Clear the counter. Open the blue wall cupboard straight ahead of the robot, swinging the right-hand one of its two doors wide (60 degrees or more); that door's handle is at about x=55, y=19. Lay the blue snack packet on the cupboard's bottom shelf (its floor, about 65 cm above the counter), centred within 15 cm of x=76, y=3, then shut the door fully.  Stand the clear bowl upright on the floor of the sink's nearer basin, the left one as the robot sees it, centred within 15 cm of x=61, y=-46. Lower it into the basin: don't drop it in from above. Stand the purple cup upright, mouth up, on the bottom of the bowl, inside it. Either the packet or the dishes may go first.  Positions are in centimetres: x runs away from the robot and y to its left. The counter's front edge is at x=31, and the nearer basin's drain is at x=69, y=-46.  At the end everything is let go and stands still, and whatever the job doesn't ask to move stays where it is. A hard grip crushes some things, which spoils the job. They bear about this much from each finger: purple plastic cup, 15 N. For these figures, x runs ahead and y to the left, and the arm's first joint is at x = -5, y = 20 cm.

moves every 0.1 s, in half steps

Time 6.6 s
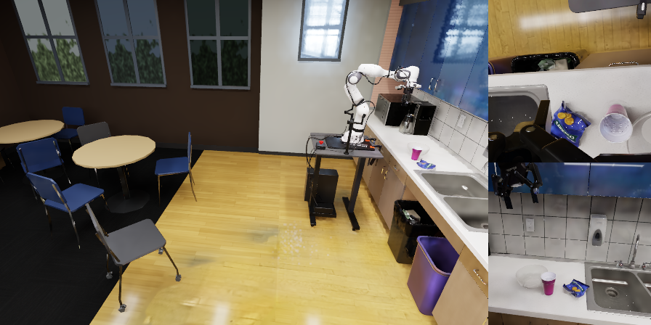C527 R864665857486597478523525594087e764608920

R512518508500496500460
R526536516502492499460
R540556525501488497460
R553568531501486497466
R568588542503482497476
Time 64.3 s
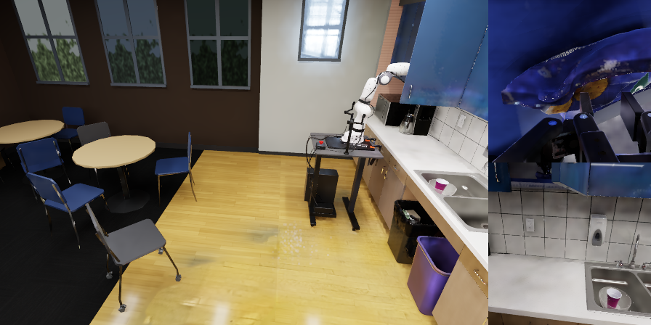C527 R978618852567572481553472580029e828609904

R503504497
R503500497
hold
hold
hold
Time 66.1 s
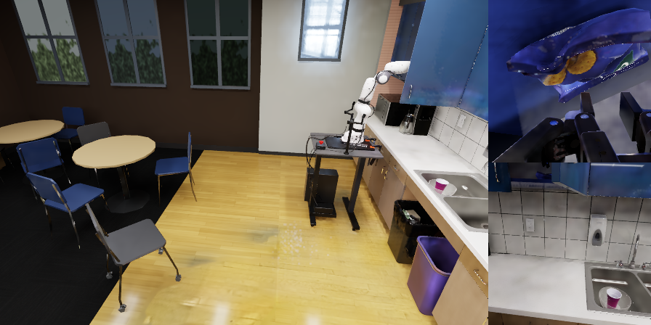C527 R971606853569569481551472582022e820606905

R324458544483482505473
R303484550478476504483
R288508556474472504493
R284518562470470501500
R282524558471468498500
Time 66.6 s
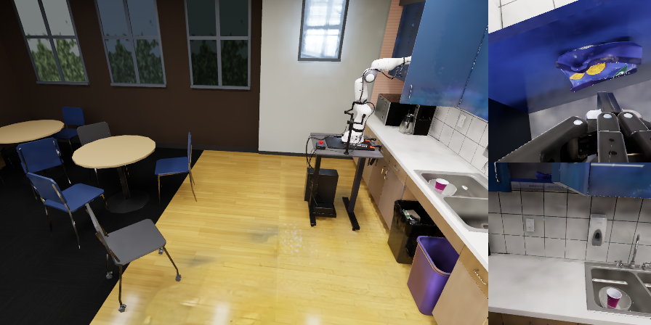C527 R944598857572567480541483590000e793602908

R281528556471468498500
R283530543473470498500
R285530533476474499500
R288532519481476501500
R291532509484478502500
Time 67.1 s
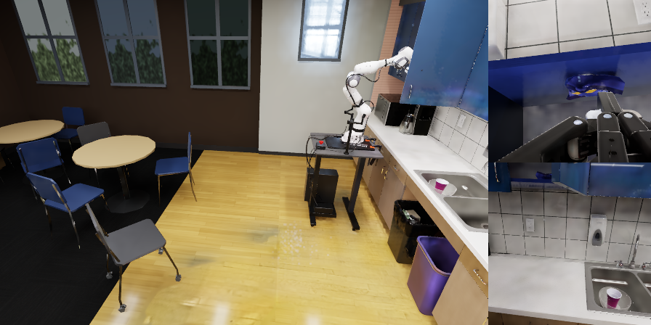C527 R904598862577562485523495597000e755613909

R295532497489482504500
R297530488491484506500
R301530482491486506500
R304528476491486506500
R307528475492488507500
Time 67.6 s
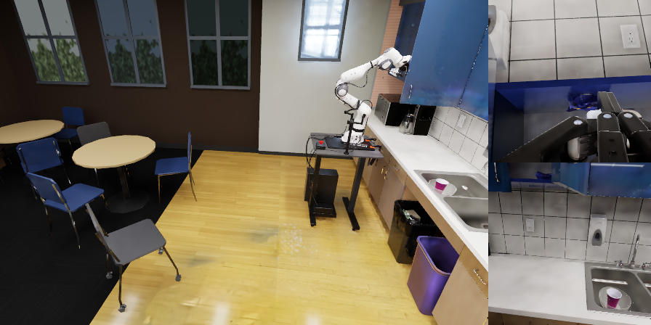C527 R868600857578563493512496599000e734631909

R308526472492490507500
R308522472492490507500
R310518470492490507500
R312514465493490509500
R314512459493490509500
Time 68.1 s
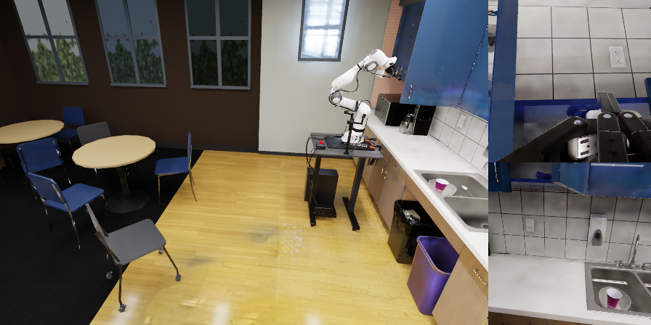C527 R834603850577563500503497600000e724645909

R339510437493482509500
R363508414493476509500
R410506392495466509500
R449500376495460509500
R488494371495458509500
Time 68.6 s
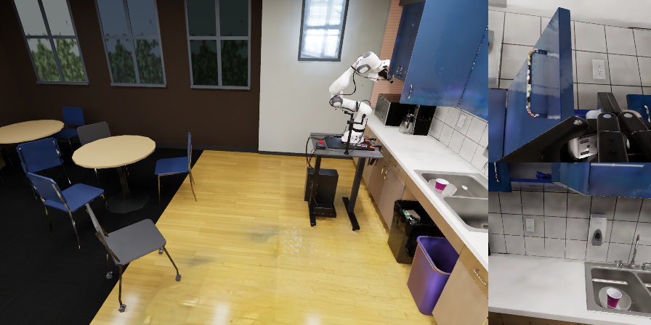C527 R812605835577563511487498599000e723649900

R509488372495458510500
R537484397494466511500
R554482419494472511500
R565482453491482510500
R570486475491490510500
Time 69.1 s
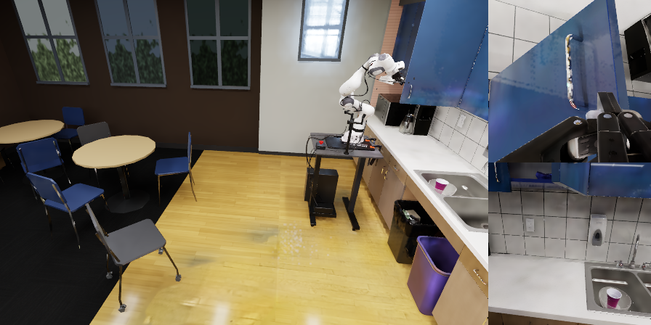C527 R825605815572562531462498593000e738641873

R570490492491494510500
R573492495491498510500
R577494521492502507500
R581496548493504505500
R574498589496508501500
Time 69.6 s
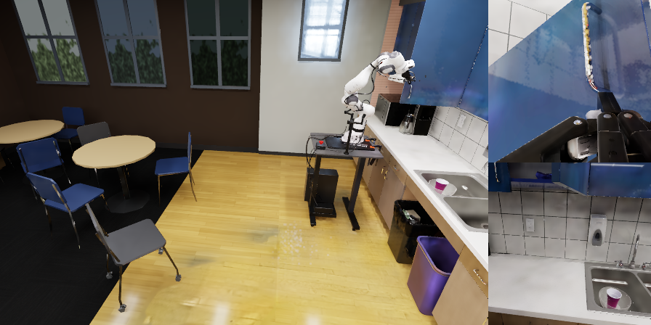C527 R842604818569565532459500591000e743637871

R564500623498514501500
R553504645500520500500
R550510659500522500500
R558514662502522499500
R567516659503522497500
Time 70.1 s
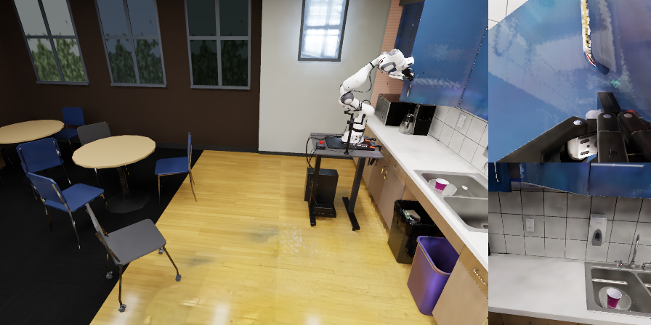C527 R856601842572564525467500594000e737636881

R576518649503522497500
R582518642502522495500
R589518633502524495500
R595516626500524496500
R603516614501524497500
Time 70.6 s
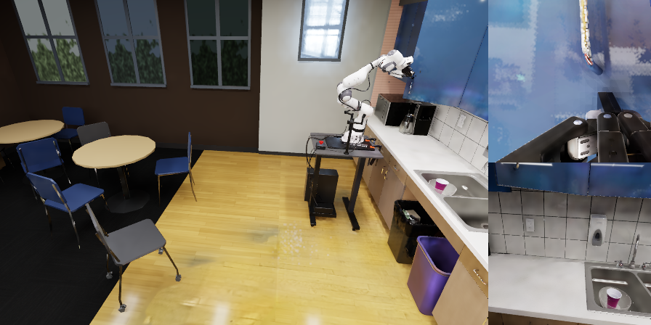C527 R872601864577561519477500597000e734636889

R612516604501524497500
R624516591500526500500
R631514582500526500500
R639514570498528501500
R645512561498528501500
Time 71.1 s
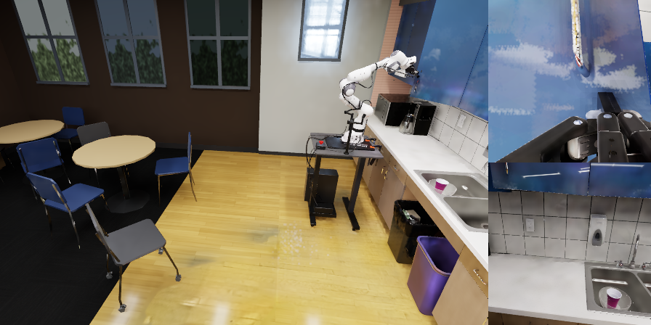C527 R898602884581558510489499599000e742625895

R650512548497526499500
R654510540497526499500
R651506529497524499500
R646500520497524499500
R630496509497522499500
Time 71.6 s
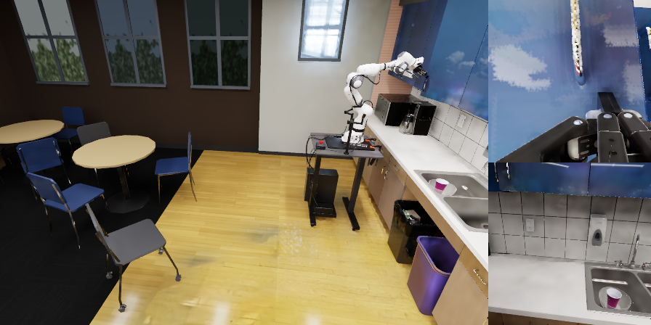C527 R922604892583556501500499600000e758612902

R615494502498520501500
R597492496498518501500
R586490494497516499500
R575490494497514499500
R568492492497514499500
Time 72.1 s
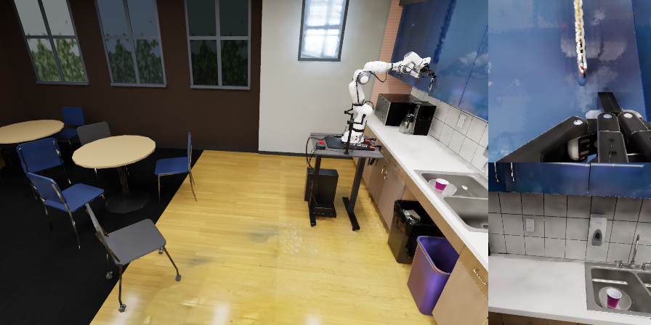C527 R941604893583555495508498600000e775605906

R562492493496512500500
R557492492495512498500
R551492493495510498500
R546492492496510500500
R532494494496508500500
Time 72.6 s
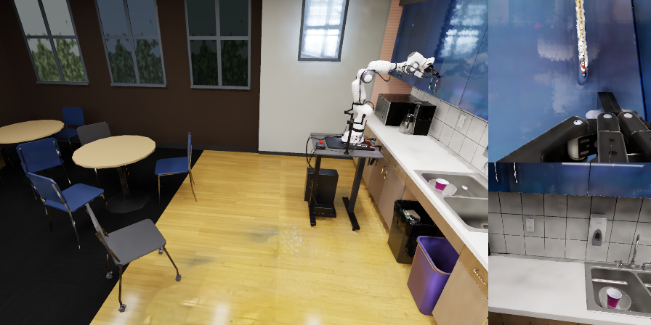C527 R950604893583555492511498599000e783603908

R519494495496508500500
R500500500500500500500
hold
hold
R498500501
hold
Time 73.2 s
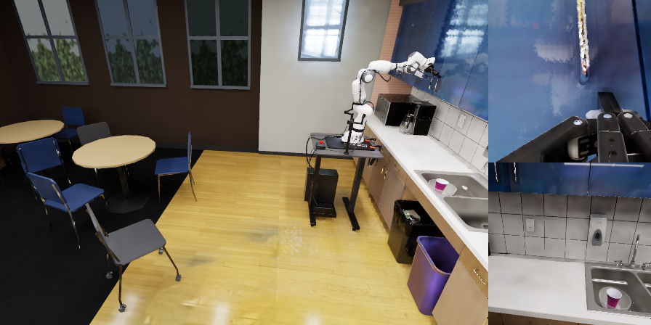C527 R950604892583555492511498599000e784603908

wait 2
R483490505
R466480507
R435458509498500501540
R404442512498500501540
R383436514499500503540
R374436513497500503540
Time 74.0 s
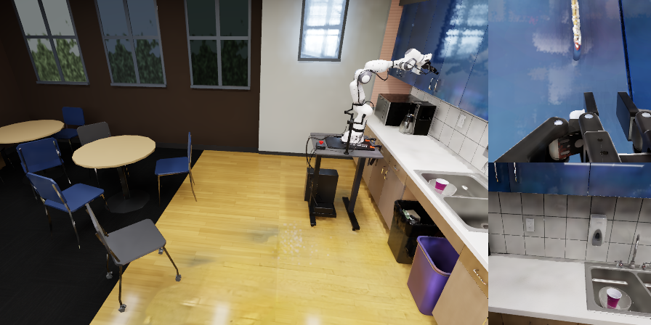C527 R942596894584553493510497599022e777604908

R393452508498502505540
R415470503496502506540
R448492499496504506540
R473506498496504506536
R486514497496504506526
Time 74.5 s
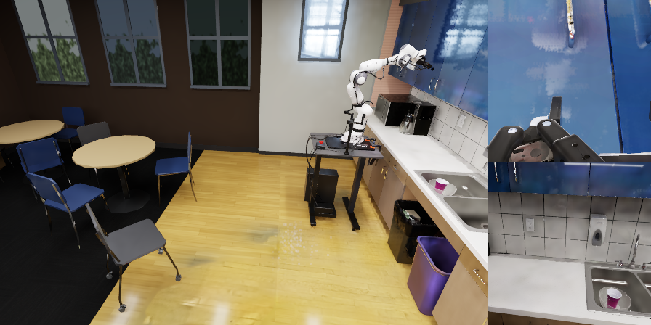C527 R929587895585553495509495599070e768607907

R490516495495504504516
R490514495495504504507
R490512495495504504500
R490510495495504504500
R490506495
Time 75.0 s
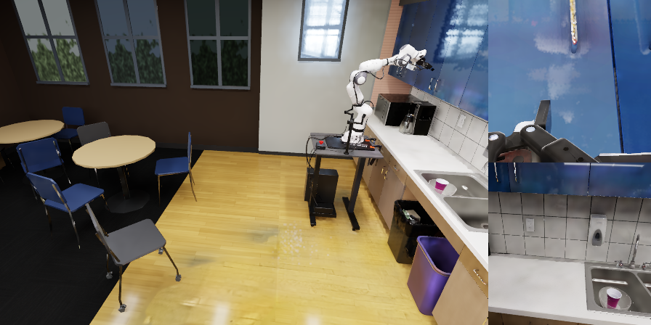C527 R928588895584554493510498600087e768607908

R492504497
R495502498
hold
hold
hold
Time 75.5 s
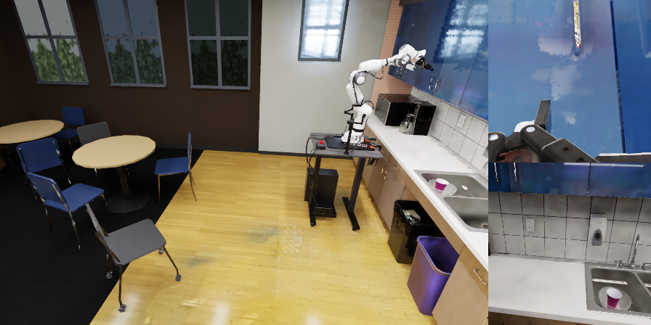C527 R927589895583555492511499599087e767607908

hold
hold
hold
hold
hold
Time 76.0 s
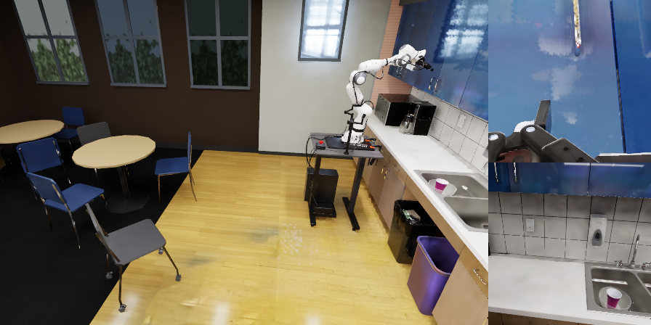C527 R927589895583555492511498599087e767607908

hold
hold
hold
hold
hold
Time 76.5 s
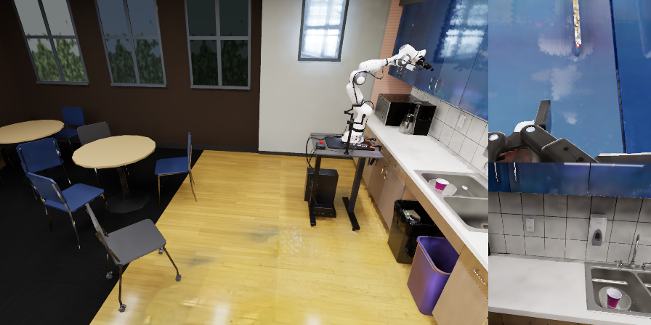C527 R927589895583555492511498599087e767607908

hold
hold
hold
hold
hold
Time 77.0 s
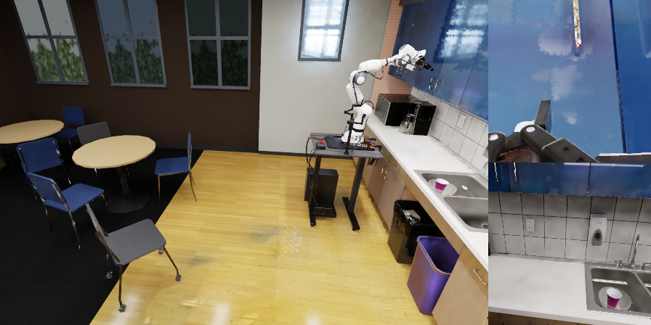C527 R927589895583555492511498599087e767607908

done
